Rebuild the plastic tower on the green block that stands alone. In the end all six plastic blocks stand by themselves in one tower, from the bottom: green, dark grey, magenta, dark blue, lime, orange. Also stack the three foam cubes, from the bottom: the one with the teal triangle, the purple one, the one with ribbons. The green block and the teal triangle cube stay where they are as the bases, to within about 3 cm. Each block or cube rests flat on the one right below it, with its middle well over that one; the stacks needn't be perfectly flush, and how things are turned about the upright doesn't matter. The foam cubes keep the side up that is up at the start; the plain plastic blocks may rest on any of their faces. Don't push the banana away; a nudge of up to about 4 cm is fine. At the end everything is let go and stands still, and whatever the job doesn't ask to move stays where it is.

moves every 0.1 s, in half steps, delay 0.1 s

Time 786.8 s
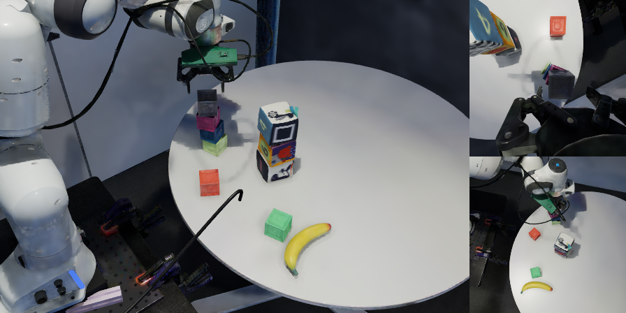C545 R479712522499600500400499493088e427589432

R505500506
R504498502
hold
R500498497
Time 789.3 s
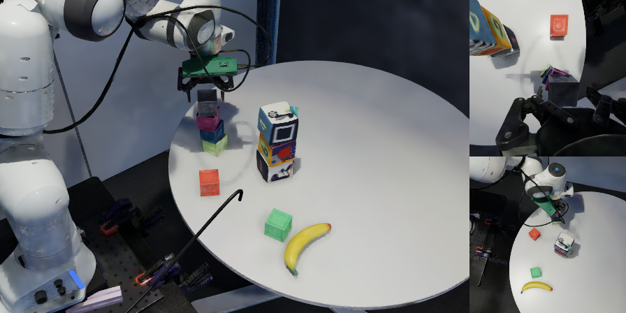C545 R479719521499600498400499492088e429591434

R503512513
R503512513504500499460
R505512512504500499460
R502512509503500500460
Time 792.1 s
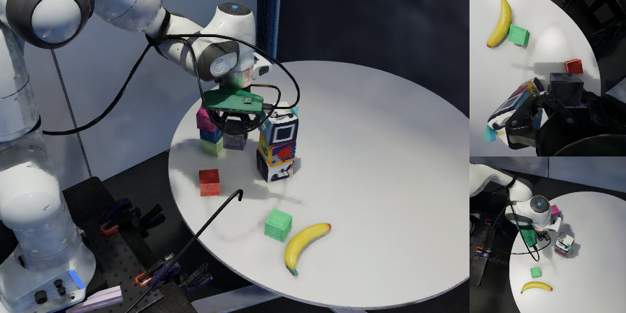C545 R499716481501600498402501520054e422584420

R522512438504510502490
R525520441504510502490
R531530435504512502490
R526526448504508502490
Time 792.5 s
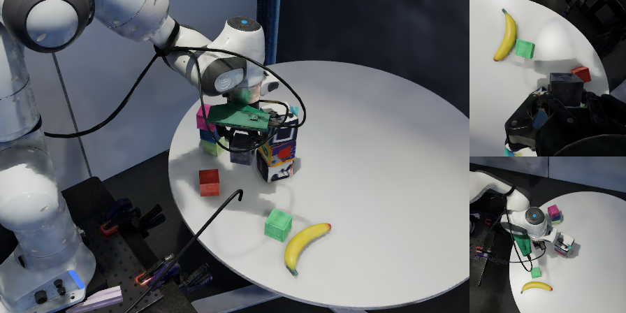C545 R504719471501600498404502526054e423584418

R533536450504508502490
R537542451504510502490
R544548445504512502490
R537540457503508503490
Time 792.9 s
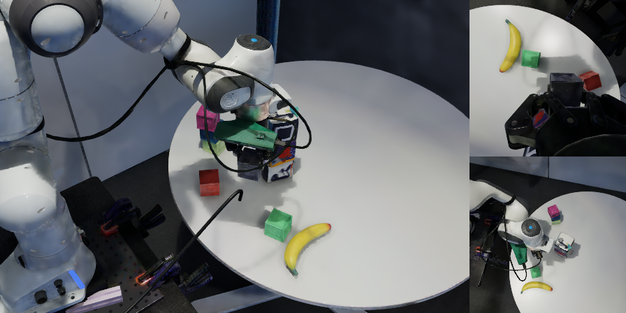C545 R509724463501600499406502533054e427586418

R541542456503508503490
R548544458503508503490
R557550452503510503490
R548540463503508503490
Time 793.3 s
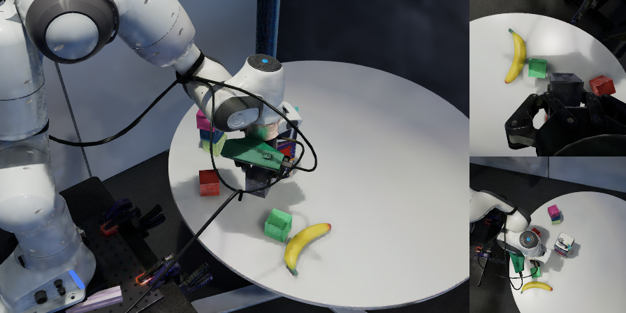C545 R514731456501600499408501539054e434588418

R546546465504508502490
R543544473503508500490
R540542476503506500490
R537538478503506503490
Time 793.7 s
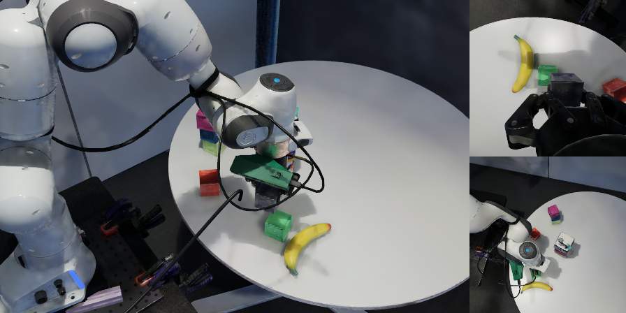C545 R520738449501600499411501545054e440592419

R529528485
R525524489
R520520493
R517518495503500500490
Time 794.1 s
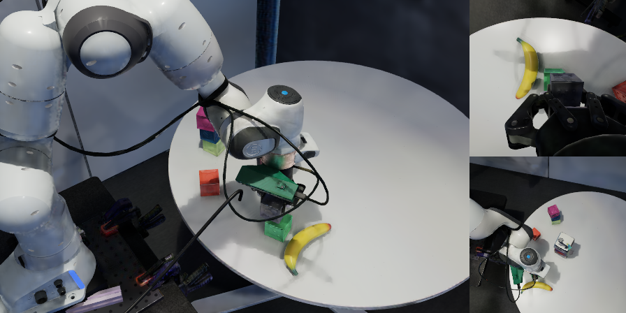C545 R523743446500600499412501547054e445595419

R516518497
R514518495
R514518495
R516518494
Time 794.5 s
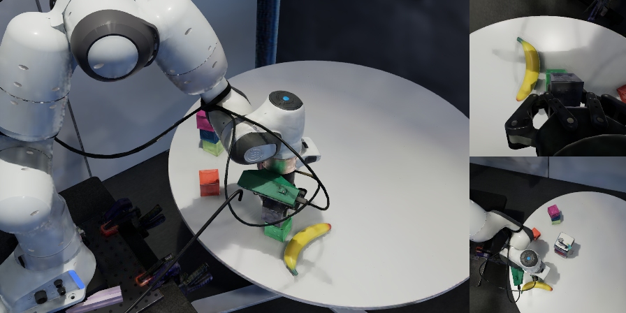C545 R524745446501600499412501548054e447596420

R514512495
R513506497
R510500496
R509498498
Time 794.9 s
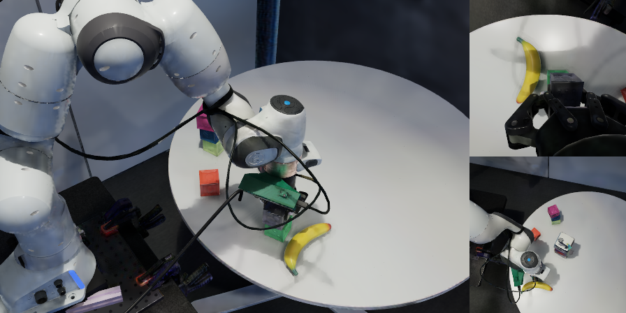C545 R525747445501600499412501548054e449598420

R507498499
hold
R498500504
R495500507
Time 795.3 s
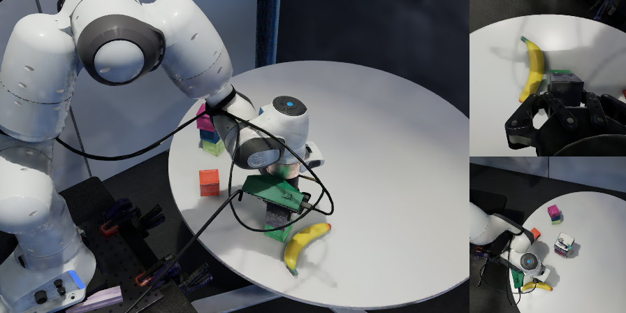C545 R526747444501600499412501547054e450598419

R494500505
R494500502
hold
hold
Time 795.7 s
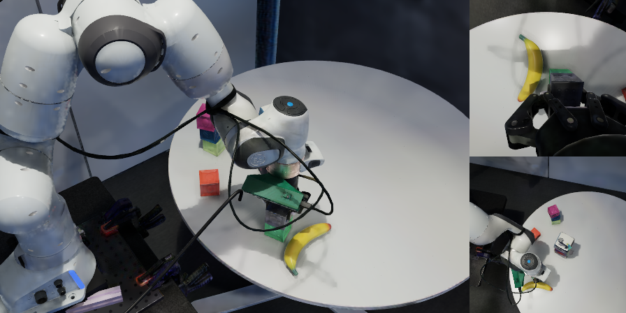C545 R526747445501600500412501547054e450598419

hold
hold
hold
hold
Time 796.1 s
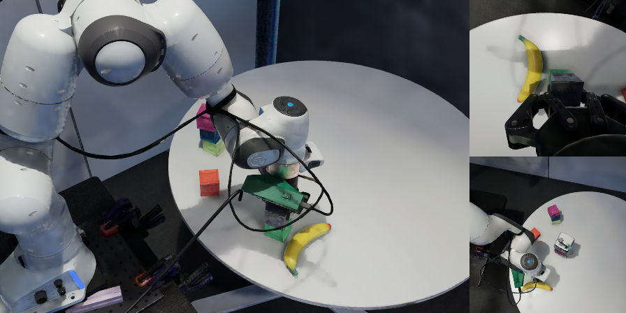C545 R526748445500600500412500547054e450598419

hold
R501500499
R503500497
R503500497500500500534
R504500499500500500534
R503498500500500500534
R503496500500500500527
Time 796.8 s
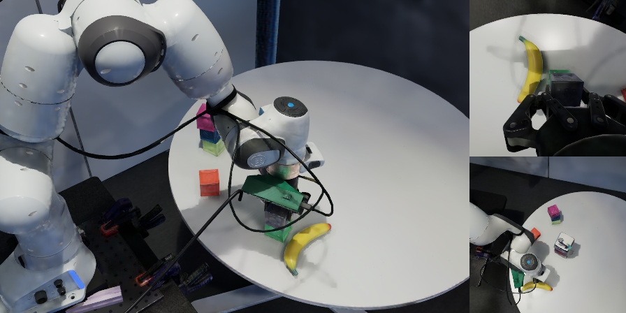C545 R526747445500600500412500547066e450598419

R499476499500500500518
R493456498500500500510
R481430503
R470406508
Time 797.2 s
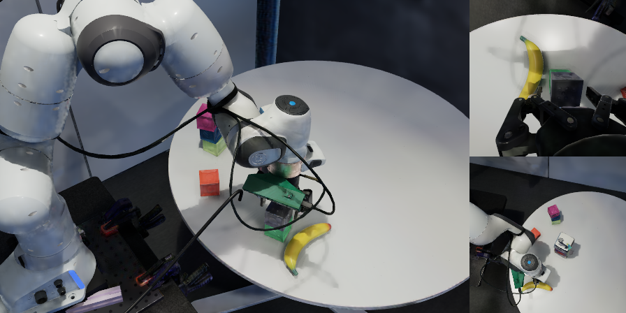C545 R526746445500600500412500547088e448597419

R443398532501496499500
R419398553
R405416565499494499500
R404432566499496499500
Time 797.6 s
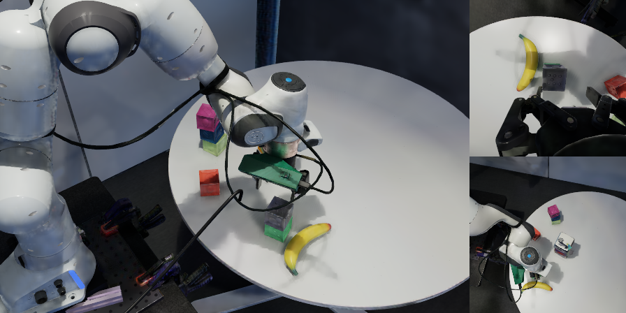C545 R522733450499600501410499545088e440591418

R408446562499498499500
R431464540
R437470540499500499500
R438472544
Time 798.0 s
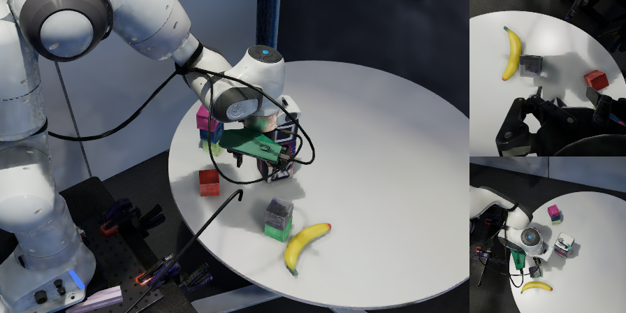C545 R511726461499600501409499541088e430587418

R431470555499500499500
R443474545
R442474549
R442474552500502497500
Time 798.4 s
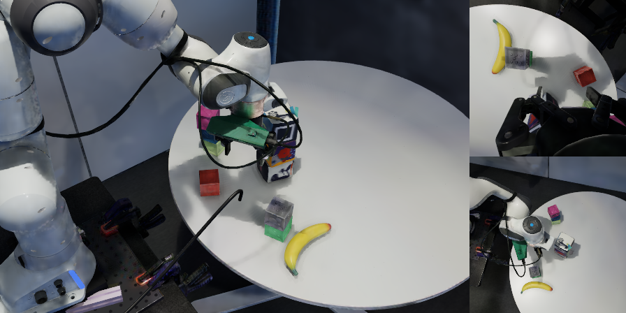C545 R504723469499600500408499538088e426585419

R435474560500500497500
R448478546
R449480551
R451484557499502496500
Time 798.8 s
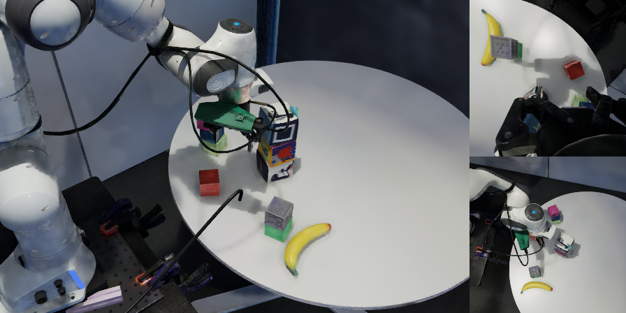C545 R497720478499600501407499536088e422584420

R449486569497500497500
R460488554
R466488562
R475492568497500497500
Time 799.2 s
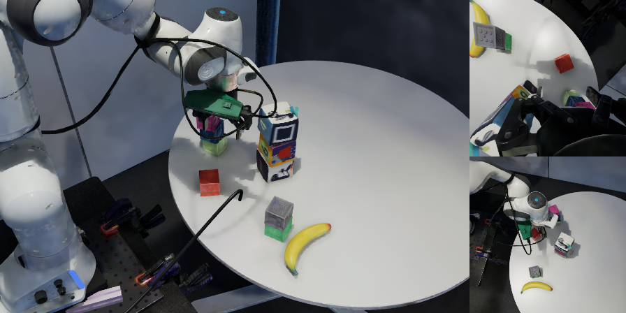C545 R489719488499600501406498534088e421584421

R475496581
R483500566
R484508570497500497500
R488512574497498497500
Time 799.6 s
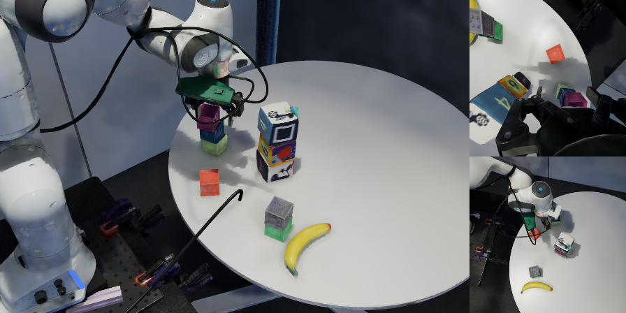C545 R485717498499600502406498533088e421585424

R488514586
R492512569
R492518569495500497500
R493520562496498496500
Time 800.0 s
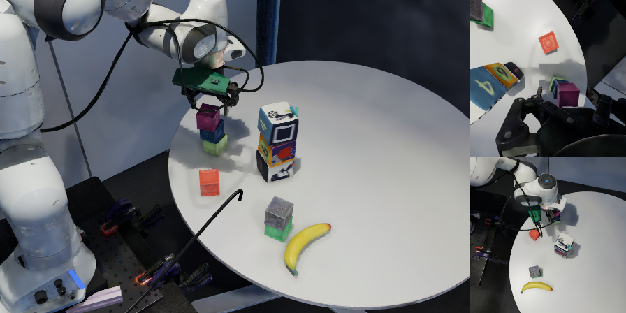C545 R482718509498600502405498531088e424587428

R496522559
R495522555
R499518541
R502520533
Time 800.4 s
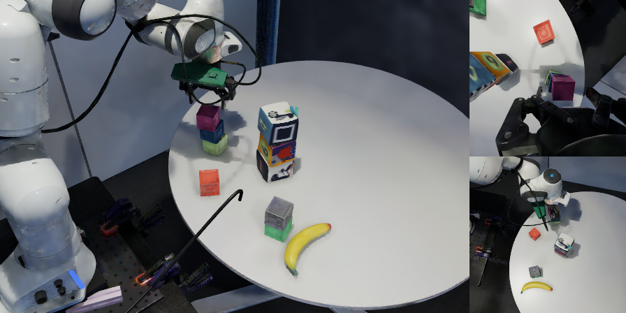C545 R480720517498600502404498529088e427589432

R503522524
R504522520
R503524519
R503522519
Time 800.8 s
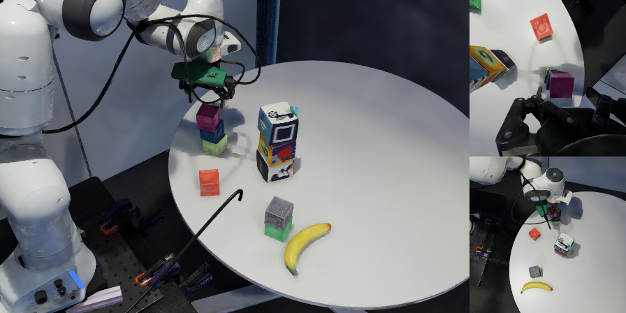C545 R479722520498600501404498529088e429591434

R503522519
R503522519
R505518514
R508514512498502494500
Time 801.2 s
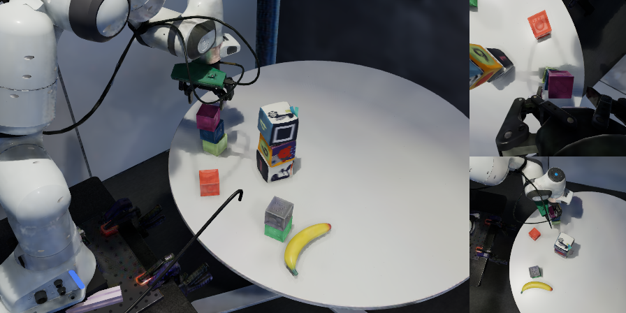C545 R479724521498600501404497529088e431592436

R508510509499502493500
R509508508499502493500
R508506506499502493500
R508506506499502493500
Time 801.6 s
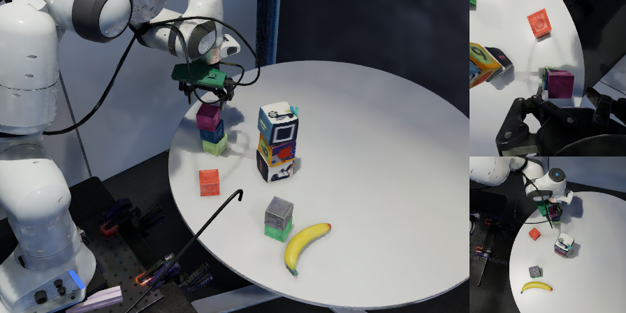C545 R479725522498600500404498529088e431593436

R505506506
R504506504
R503504503
hold
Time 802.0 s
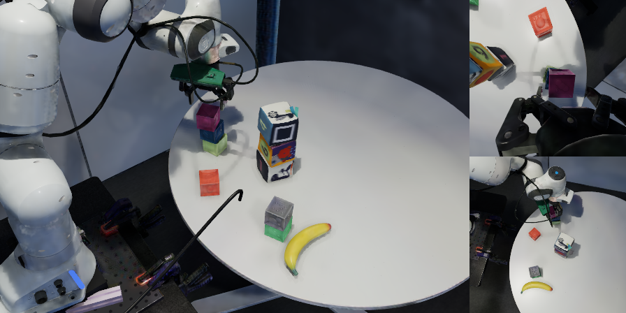C545 R479726523500600500404500529088e431593437

hold
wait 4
R499512499
R499524496
R499538496
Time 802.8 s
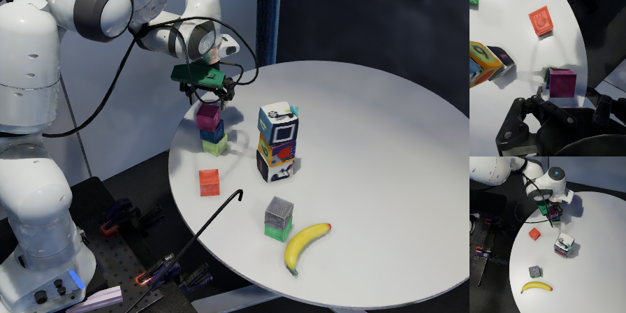C545 R480726523501600500404501529088e432594438

R499548496499502501500
R496548496
R497542497
R497528500
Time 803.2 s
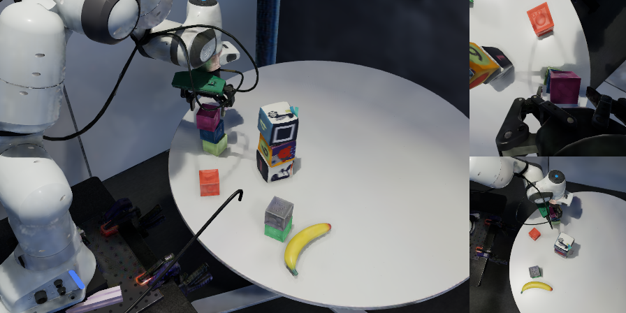C545 R480732522500600500405500530088e434596439

R499514499
R500504500
hold
R500500500501500499460
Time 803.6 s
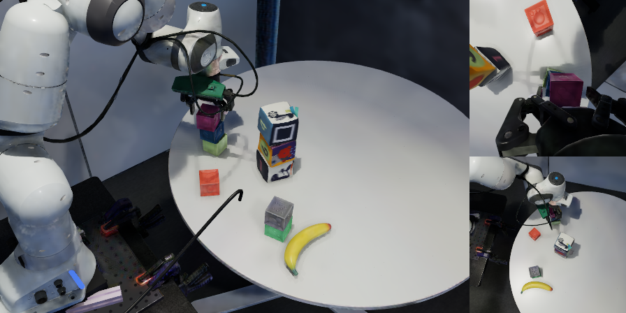C545 R479735522500600500405500530088e435597441

R500500500501500499460
R499502499500500500460
R499502496500500500460
R499500496500500500460
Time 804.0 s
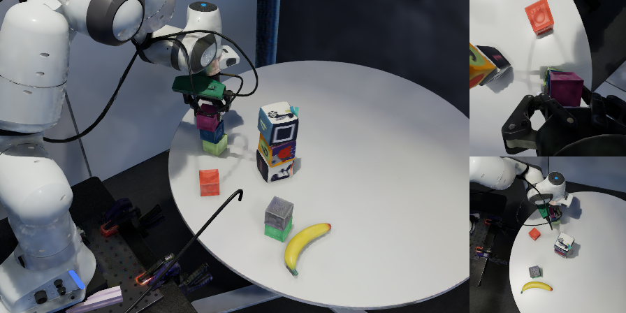C545 R480735523500600500405500530062e435597441

R499496496500500500460
R497494497500500500460
R497492497500500500460
R491480484500500500460
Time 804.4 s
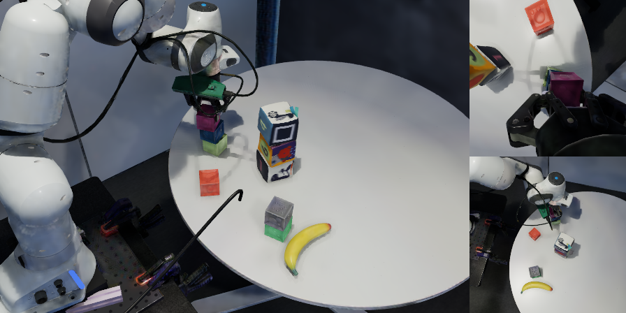C545 R480735523500600500405500530049e435597440

R485468474
R485456447500502500490
R486446421500504500490
R498448401501506501490
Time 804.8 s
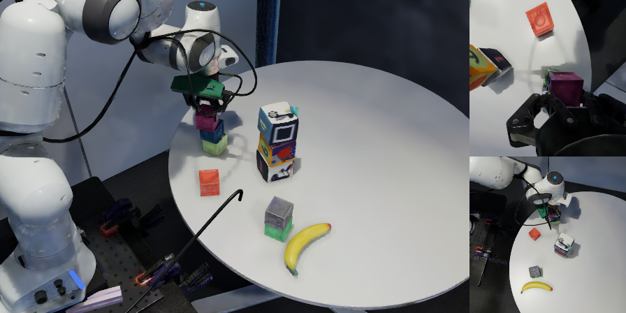C545 R479733520501600500405501530049e433595439

R510452390501506501490
R515460390503504503490
R521468394503504503490
R525476398
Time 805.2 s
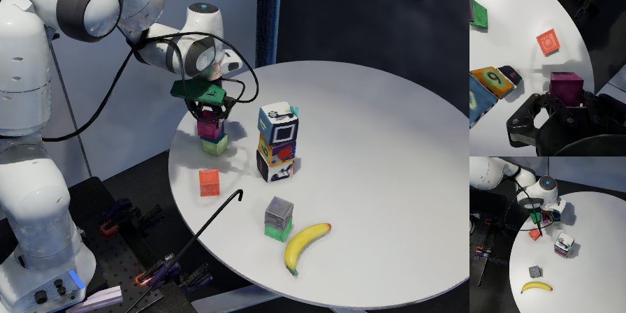C545 R482728507501600499406502534049e428590431

R526480400504504502490
R517482423
R519484425
R523484423504502502490
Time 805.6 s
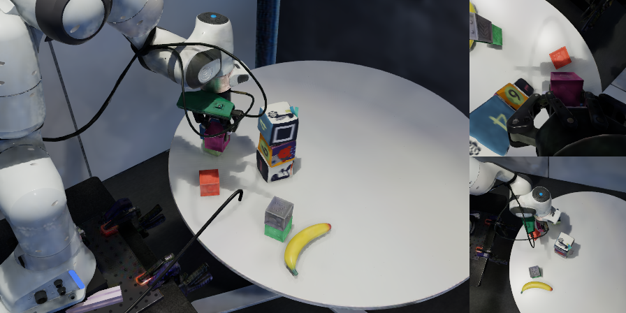C545 R487727493501600499407501537049e426587426

R529486415
R524486431504502502490
R527486428504502502490
R530488428504502502490
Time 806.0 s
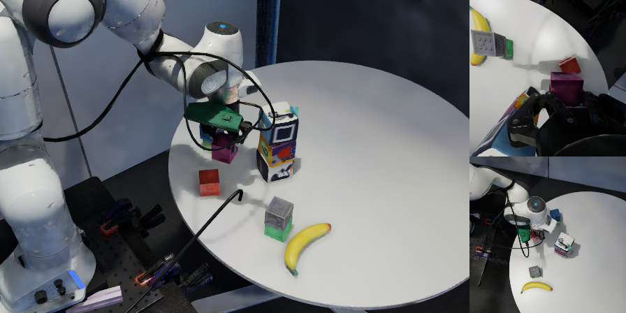C545 R493727482501600498408501539049e425586423

R537488422504502502490
R531488435
R535490437504502502490
R542490439506502500490
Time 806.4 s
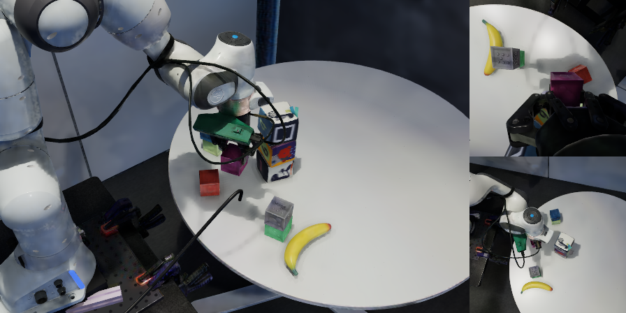C545 R499727472501600498409501542049e426585420

R549492435506504500490
R541492447
R548496449
R555498451505502503490
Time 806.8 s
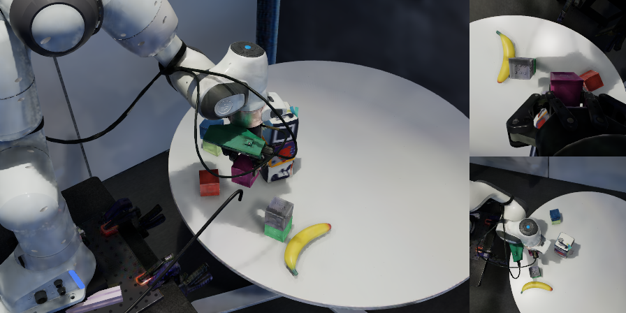C545 R506726462501600498410502544049e427586418

R567502449505502503490
R559504458
R558514460504502504490
R553518466504502504490
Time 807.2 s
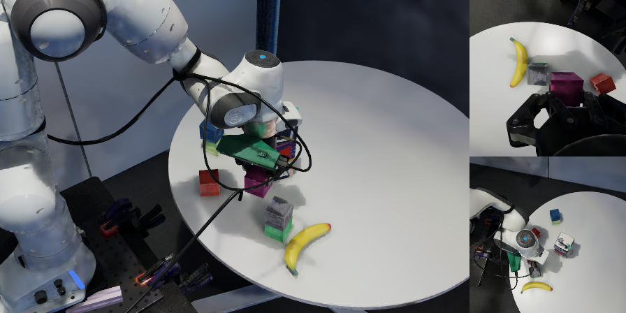C545 R514726453502600498412502547049e430586417

R550520469504502504490
R547518475
R538514482505500503490
R530516489505498503490
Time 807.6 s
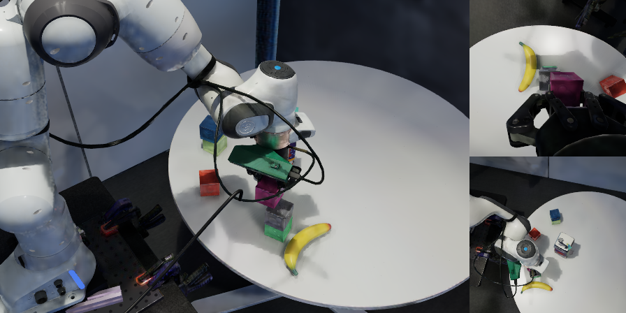C545 R520729447501600498413502549049e434588417

R524518494505498503490
R520518498505498503490
R520518498505498503490
R520518498504498502490
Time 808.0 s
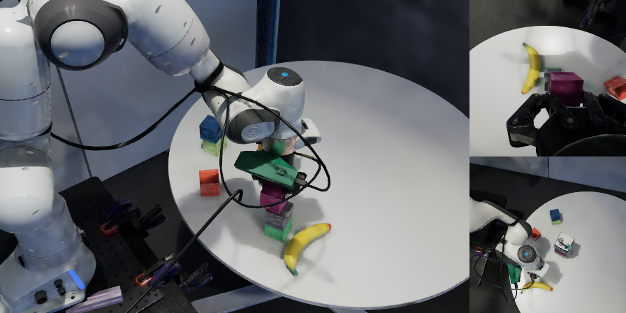C545 R523731445501600498413502549049e437590417

R519518497506498500490
R519518497506498500490
R514512498504496502490
R513508499505496503490
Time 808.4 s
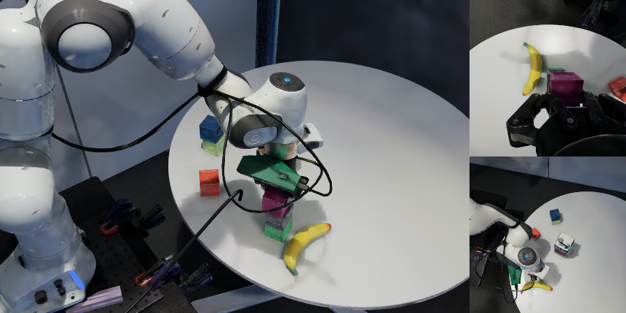C545 R524734445501600498413502549049e439591417

R513502502505496503490
R511500504504498502490
R508500503504498502490
R507500505505498503490
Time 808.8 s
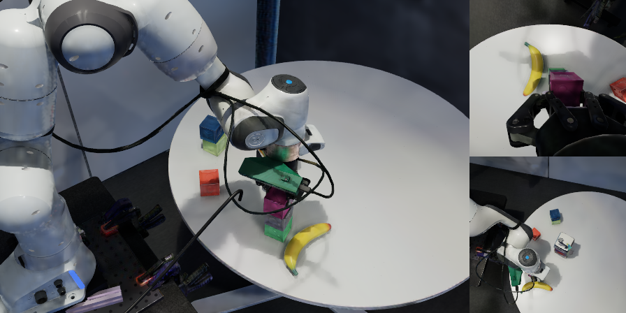C545 R525734444501600498413502549049e440591417

R505500503
hold
hold
R496500504
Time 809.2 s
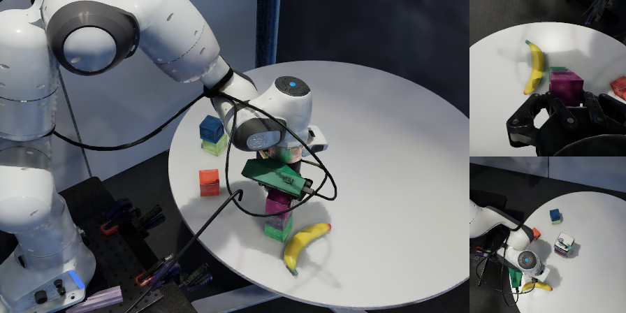C545 R526734444501600500412500548049e441592417

R494500502
R494498502
hold
hold
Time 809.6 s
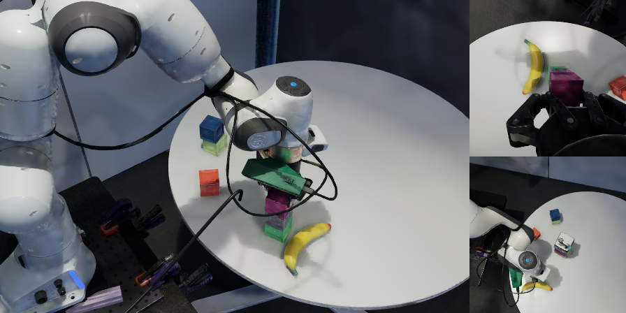C545 R526734445500600500412500548049e441592417

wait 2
R503502500
R505504503
R505504503499500499540
R505504503499500499540
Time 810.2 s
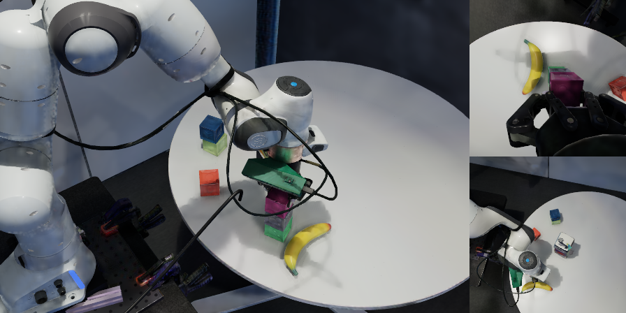C545 R526734445500600500412499548049e441592417

R504504502499500499540
R503502503499500499533
R499480501499500499524
R496460501500500500515
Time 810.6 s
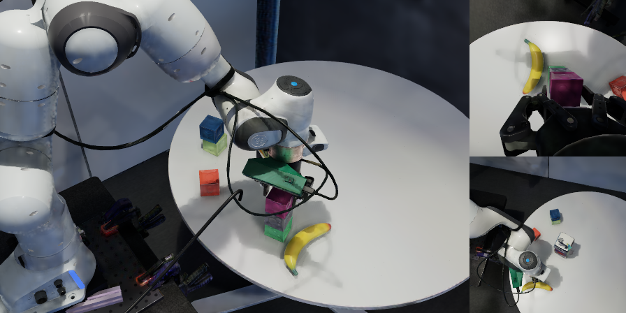C545 R526734445500600500412500548077e441592417

R483434505500500500506
R470410511
R451414532
R435428550
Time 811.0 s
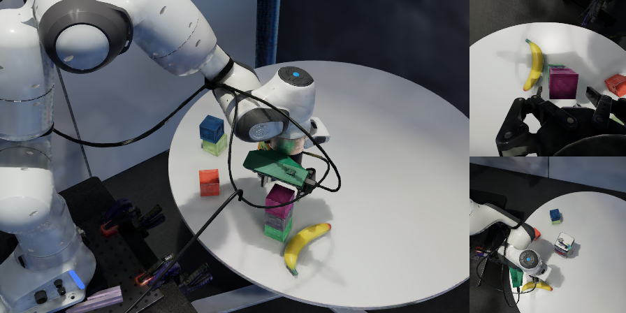C545 R526728446499600500412499547088e438590417

R424450562
R415472567
R415488567
R418494567
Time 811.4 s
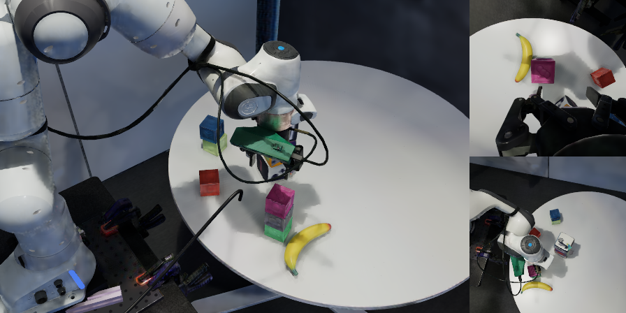C545 R518720457499600501411499546088e430586417

R438496544
R439498543
R438500544
R430502554
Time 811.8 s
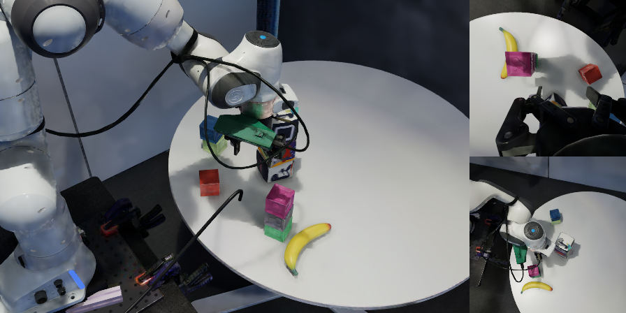C545 R509721466498600500411498546088e427586418

R444500542500504494500
R441504545500502494500
R439506546502502493500
R433510551502504493500
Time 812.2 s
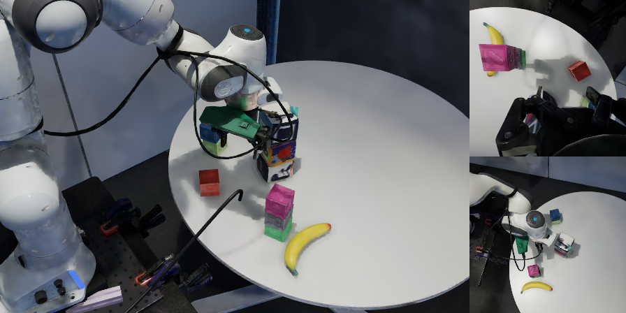C545 R500722474497600500411498546088e425585420

R447506539502504493500
R452506548500504494500
R458508556500502494500
R459512568500502494500
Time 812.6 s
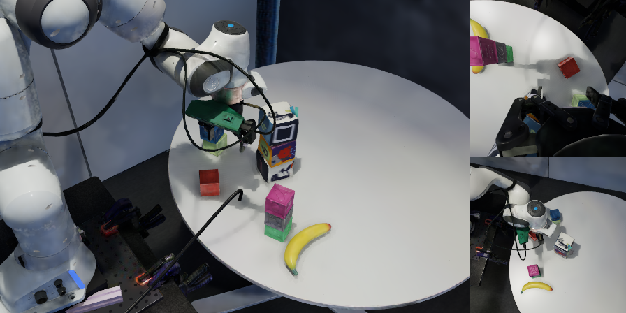C545 R492724482497600500411497546088e424585422

R471512555499502493500
R479516564499502493500
R488520574500502494500
R489522587
